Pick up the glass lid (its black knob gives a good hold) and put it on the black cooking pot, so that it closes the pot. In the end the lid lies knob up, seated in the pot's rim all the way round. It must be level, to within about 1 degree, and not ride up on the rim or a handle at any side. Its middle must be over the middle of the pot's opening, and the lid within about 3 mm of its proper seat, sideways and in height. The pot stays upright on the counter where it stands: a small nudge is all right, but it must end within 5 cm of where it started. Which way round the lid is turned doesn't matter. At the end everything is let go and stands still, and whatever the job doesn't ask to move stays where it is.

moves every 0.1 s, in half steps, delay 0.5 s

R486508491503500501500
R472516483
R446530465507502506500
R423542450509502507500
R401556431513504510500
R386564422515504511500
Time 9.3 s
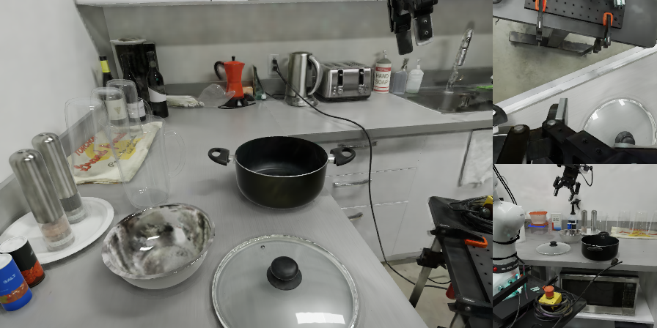C527 R570511370523593471477476406088e657437331

R380568418515506511500
R378570416515506511500
R379578420515506511500
R382584423513506512500
R389596429513506512500
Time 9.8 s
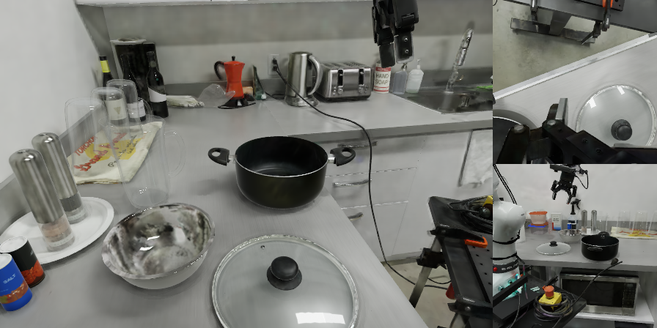C527 R558517363519595477479481404088e654437331

R396604435513506512500
R408618445516506513500
R418630454518506512500
R438634466517504511500
R451634474517504511500
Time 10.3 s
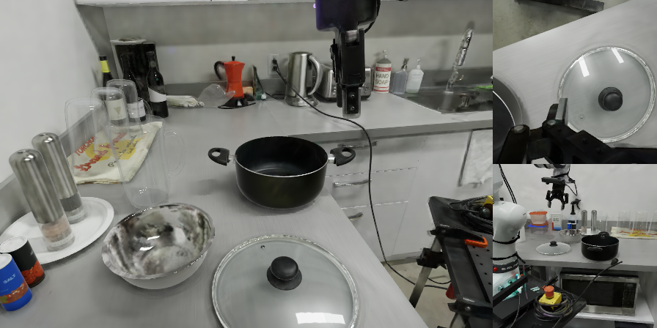C527 R534533346510599488479490403088e641437331

R466618485512504508500
R477604492508504505500
R486578497
R490558502
R492532501
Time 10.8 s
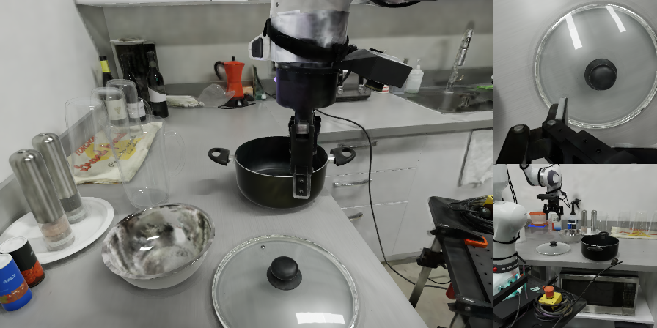C527 R521554337503600496477496403088e628439332

R494514502
R496502501
R496498501
hold
hold
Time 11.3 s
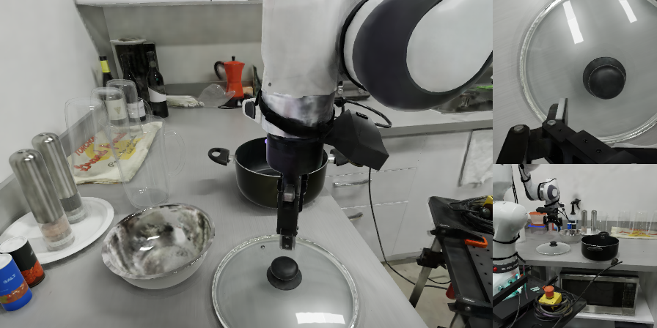C527 R517572335501600499476499403088e617442333

hold
hold
hold
hold
hold
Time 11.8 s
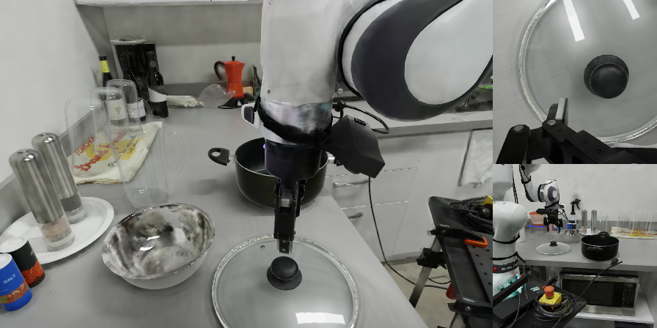C527 R517573335500600500476500403088e615443334

R502510499
R499520496
R498544494
R495564491
R492576490
R491580493
R490572497
